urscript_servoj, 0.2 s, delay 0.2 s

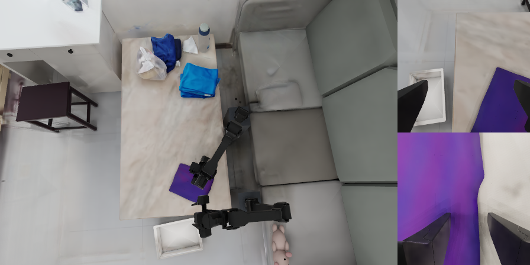R joints 54 131 105 -56 17 82, 318 65 25, 33 -6 -94, -46 -88 -11, 35. L joints 0 71 73 -45 0 0, 353 288 265, 74 -1 -67, -1 -100 0, 86. Camera 321 119 1363, -2 -22 -97, -100 7 0
servoj([0.9447, 2.2805, 1.8308, -0.9698, 0.3049, 1.4225]) # right
rq_move(150) # right
servoj([-0.0006, 1.2325, 1.2762, -0.7782, 0.0049, 0.0049]) # left
rq_move(0) # left

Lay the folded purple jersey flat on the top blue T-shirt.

servoj([0.9423, 2.2856, 1.8290, -0.9645, 0.2978, 1.4144]) # right
rq_move(255) # right
